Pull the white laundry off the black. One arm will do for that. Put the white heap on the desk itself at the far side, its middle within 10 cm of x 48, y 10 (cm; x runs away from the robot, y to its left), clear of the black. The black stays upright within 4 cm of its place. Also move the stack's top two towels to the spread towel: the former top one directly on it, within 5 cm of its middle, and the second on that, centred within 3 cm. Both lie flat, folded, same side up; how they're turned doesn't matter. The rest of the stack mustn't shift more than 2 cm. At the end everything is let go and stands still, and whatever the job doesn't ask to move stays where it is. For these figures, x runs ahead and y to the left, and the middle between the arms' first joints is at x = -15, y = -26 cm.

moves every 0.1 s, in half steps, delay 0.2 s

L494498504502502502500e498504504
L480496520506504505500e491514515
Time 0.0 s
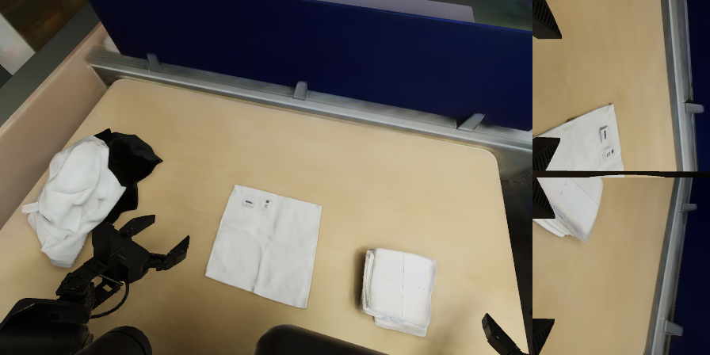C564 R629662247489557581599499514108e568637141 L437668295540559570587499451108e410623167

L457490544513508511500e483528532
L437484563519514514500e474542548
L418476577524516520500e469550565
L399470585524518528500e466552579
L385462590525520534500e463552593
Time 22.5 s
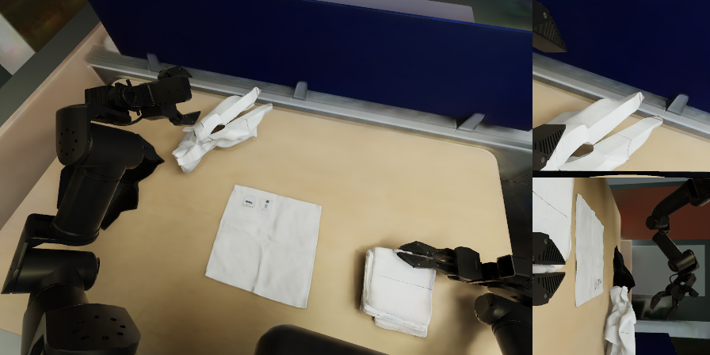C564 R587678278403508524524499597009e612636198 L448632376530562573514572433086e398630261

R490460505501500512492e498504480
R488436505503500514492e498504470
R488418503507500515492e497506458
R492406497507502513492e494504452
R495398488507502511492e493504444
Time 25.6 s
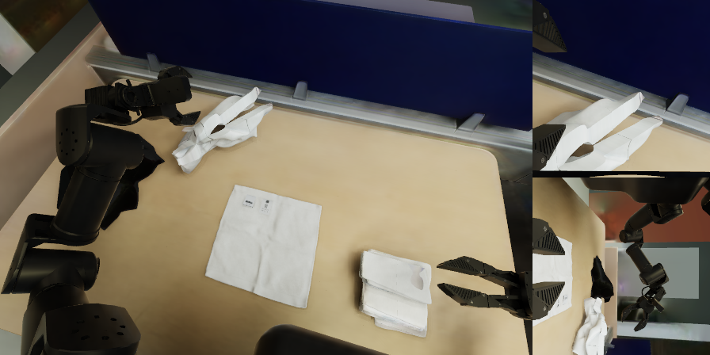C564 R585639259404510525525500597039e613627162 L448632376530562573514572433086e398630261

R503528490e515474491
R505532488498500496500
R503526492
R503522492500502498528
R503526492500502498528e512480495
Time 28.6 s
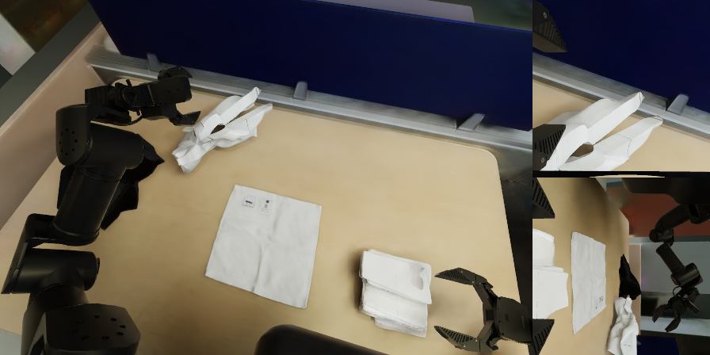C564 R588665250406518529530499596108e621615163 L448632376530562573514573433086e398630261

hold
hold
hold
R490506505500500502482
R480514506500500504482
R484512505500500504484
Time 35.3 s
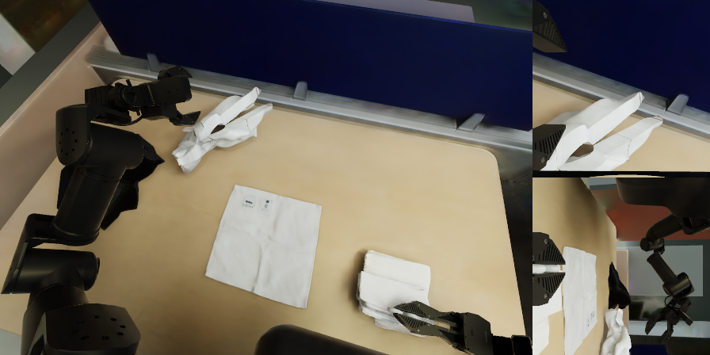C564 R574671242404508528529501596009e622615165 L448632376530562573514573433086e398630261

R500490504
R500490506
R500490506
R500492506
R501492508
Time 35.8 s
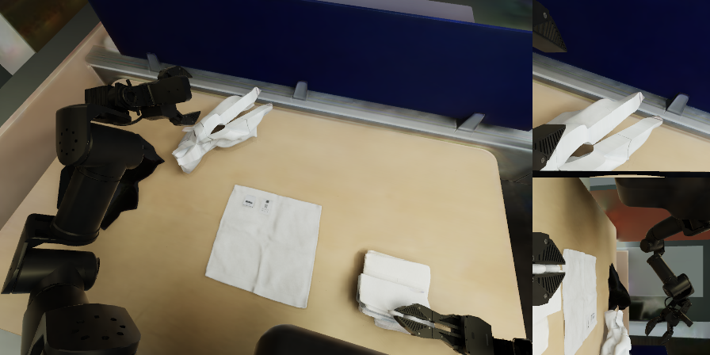C564 R574671241404508528529501596009e622615164 L448632376530562573514573433086e398630261

R500494506
R500494504
hold
hold
hold
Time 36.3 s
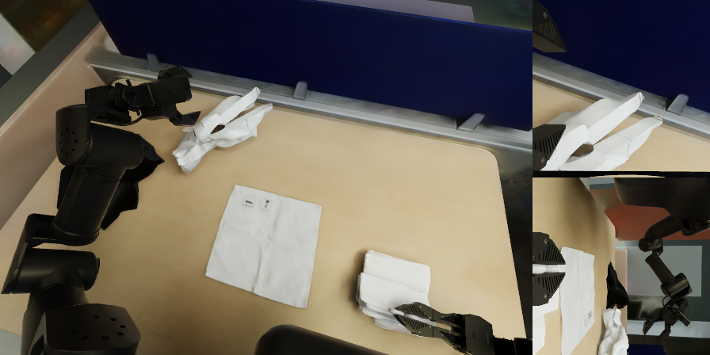C564 R574670242405507529529500596009e622614164 L448632376530562573514573433086e398630261

hold
R502490506
R503480512498500500492
R503476514
R503484508
R503484510496500500492
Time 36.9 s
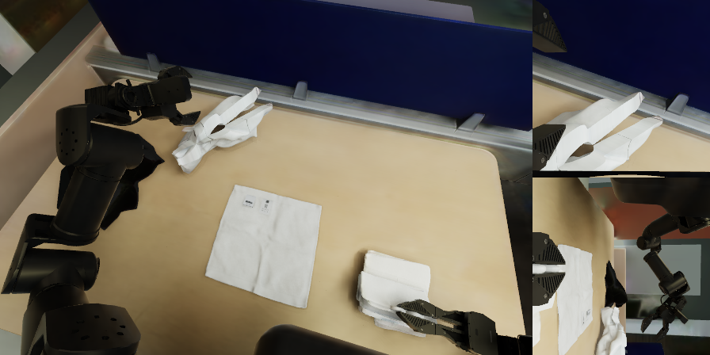C564 R574667243405507529529500596009e623612165 L448632376530562573514573433086e398630261

R503482516494500500492
R503480518494500500492
R503486512
R503488512494498502492
R505488518492500503492
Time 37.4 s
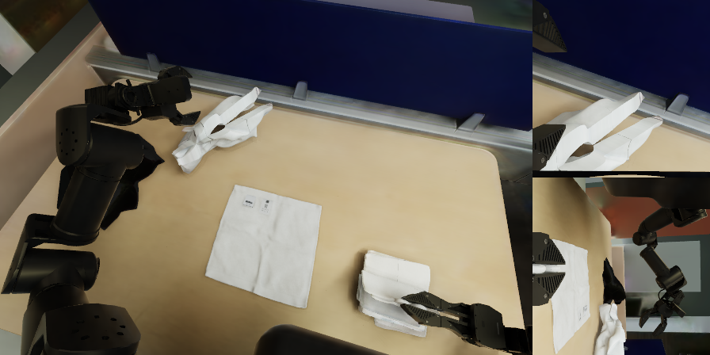C564 R575662247405508529530503595009e627606168 L448632376530562573514573433086e398630261

R506484524492500501492
R505488516
R505492516492498503492
R506494522486498505492
R506490528484500505492
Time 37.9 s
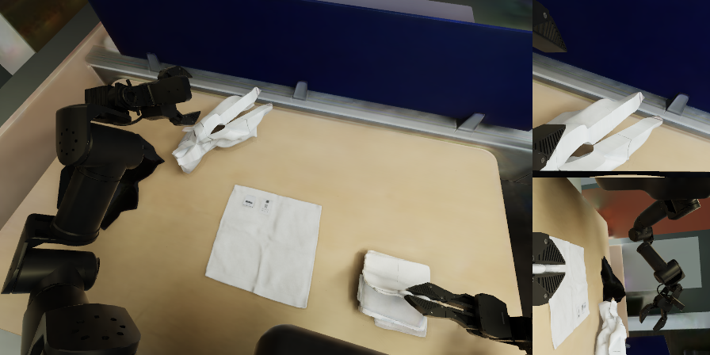C564 R577659252405507529530511595009e629602172 L448632376530562573514573433086e398630261

R506492520490500503492
R506496520488498503492
R506496526484500505492
R508494529484500505492
R505496518490498503492
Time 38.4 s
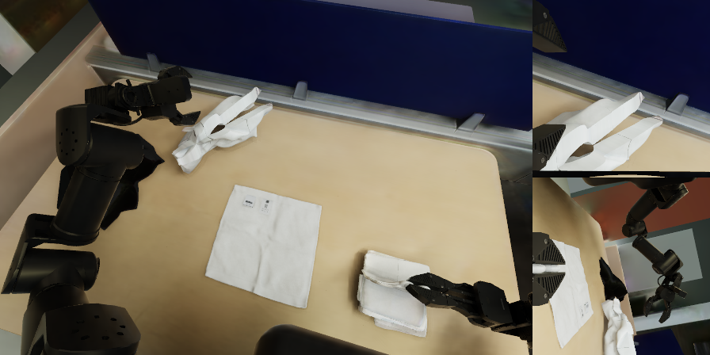C564 R578658257404507528529523593009e630601174 L448632376530562573514573433086e398630261

R508498519486500503492
R508504523478502506492
R508504525478500506492
R508502527481500508492
R508504527481500508492
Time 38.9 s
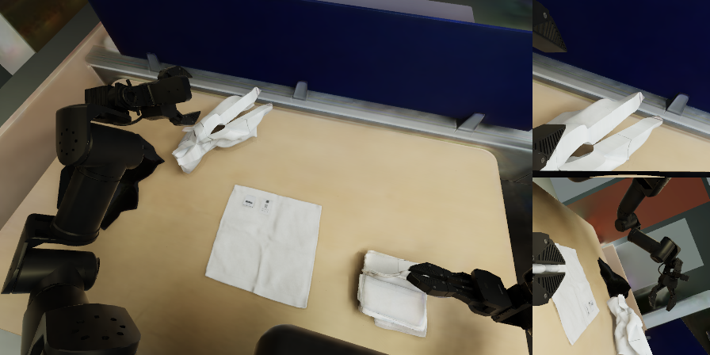C564 R580658263404508526527541587009e631602177 L448632376530562573514572433086e398630261

R508504525482502505492
R505500518488502503492
R505502516488500505492
R505508516484500505492
R505506518484500505492
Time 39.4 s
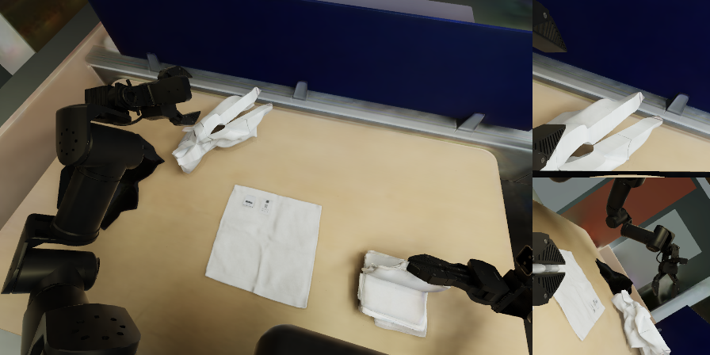C564 R582659268403507525525555580009e630606179 L448632376530562573514572433086e398630261

R505504516486500505492
R503506514486500505492
R503506512486500505492
R503506512488500505492
R503506510490502503492
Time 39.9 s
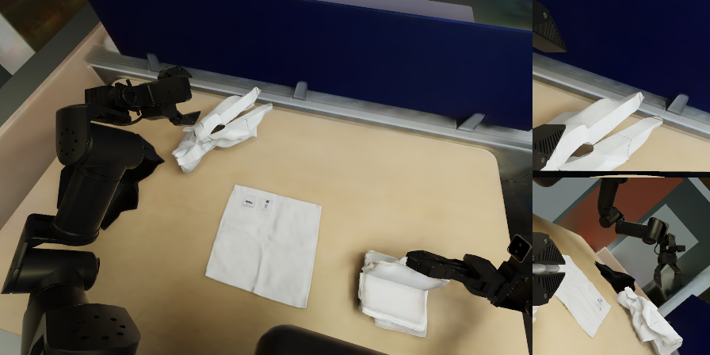C564 R583661271403506524522567571009e629610182 L448632376530562573514572433086e398630261

R501506508492502503492
R503504508490500503492
R500504506494500502492
R501502508494500502492
R500506506492500503492
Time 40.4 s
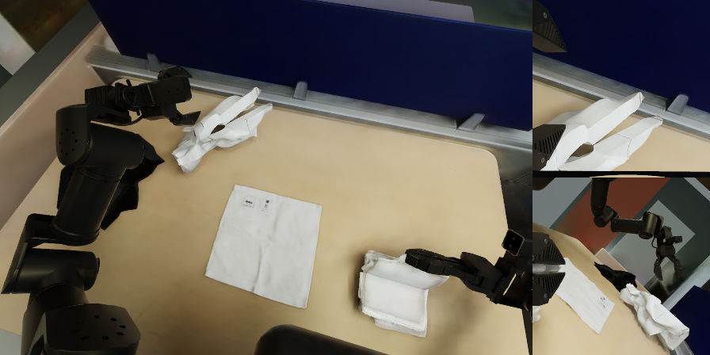C564 R583662273403506525521572566009e629612185 L448632376530562573514572433086e398630261

R503504508490500503492
R503506508490500505492
R501506510490500505492
R501506510490500503492
R501504510492500503492
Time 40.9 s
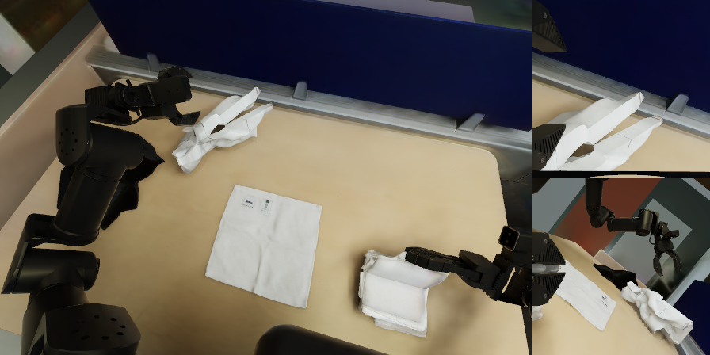C564 R584664274403505524519578559009e628614187 L448632376530562573514572433086e398630261

R500502506
hold
hold
hold
hold
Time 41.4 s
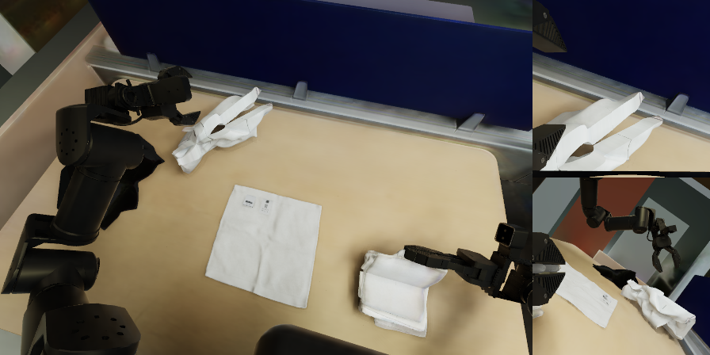C564 R584664276403505524518580557009e627616189 L448632376530562573514572433086e398630261

R500508506
R503516510
R501510508
R503510508
R503512510
R501512510
R500504506500500500514
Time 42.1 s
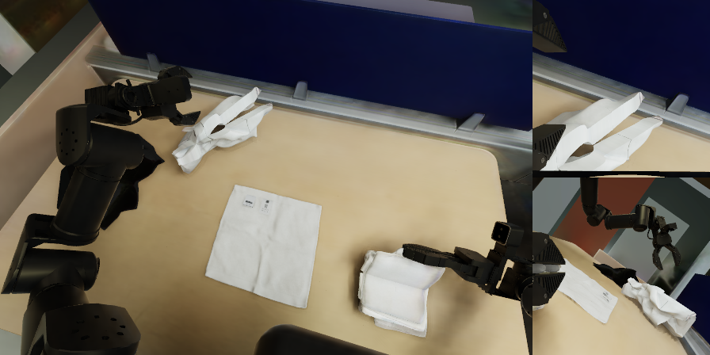C564 R584667277403505524518581557009e626618191 L448632376530562573514572433086e398630261

R500500502500500500513
R500500500500500500511
R500500500500500500505
hold
hold
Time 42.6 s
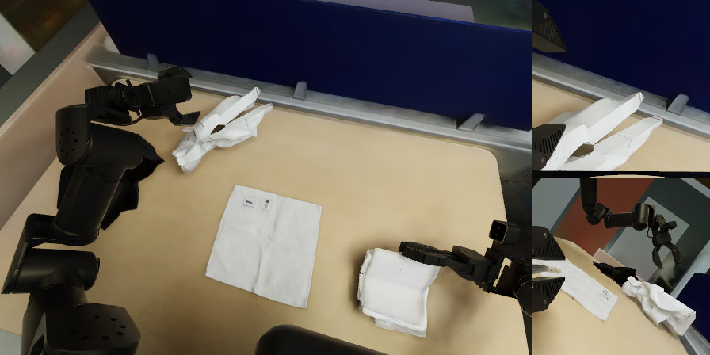C564 R584668278403505524518581557021e626619192 L448632376530562573514572433086e398630261

hold
hold
R503494510500500500511
R506488520502500500511
R506484526504500500509
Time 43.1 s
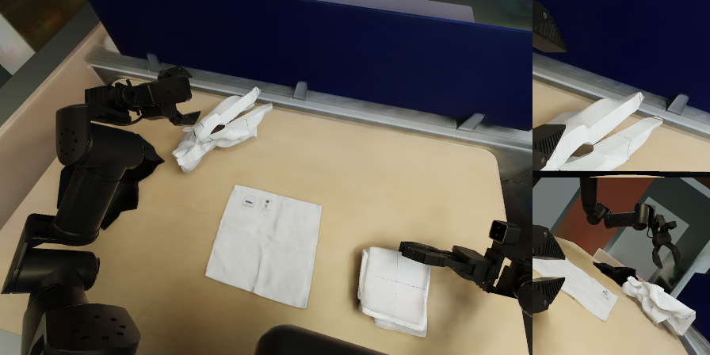C564 R585668279403505524518581556024e626619193 L448632376530562573514572433086e398630261

R503490516
R500496506514498495506
R500500500527498490506
R498500498533498487509
R498504494533496487507
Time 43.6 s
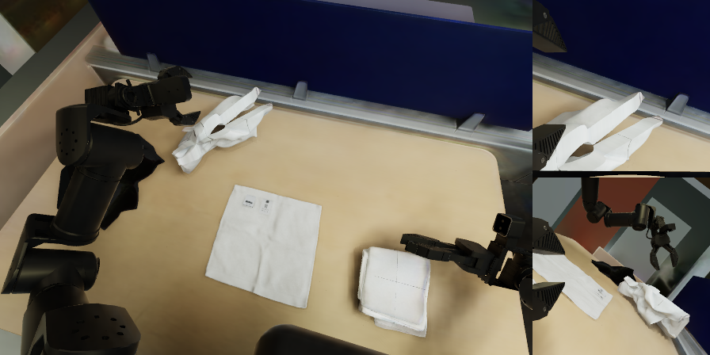C564 R586665282403506524520573565036e625620194 L448632376530562573514572433086e398630261

R500504494533496485509
R498502494533498487507
R496502494533498487509
R495504492533498487507
R496504494533496489509
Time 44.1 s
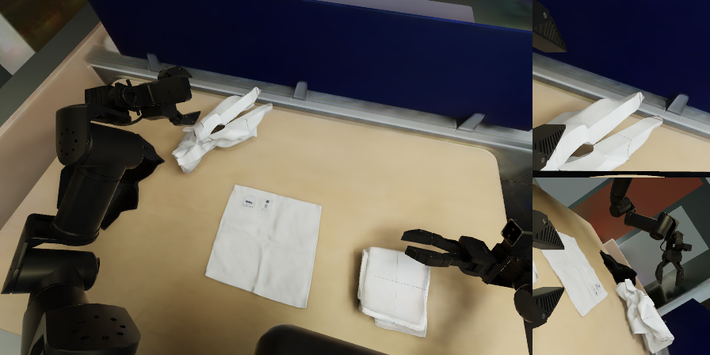C564 R585666281403511524526546585048e624621190 L448632376530562573514572433086e398630261

R498506494533496489507
R498504494533498487509e498504494
R500504494533498487507e500502494
R499506492531498487509
R498506494533498487507
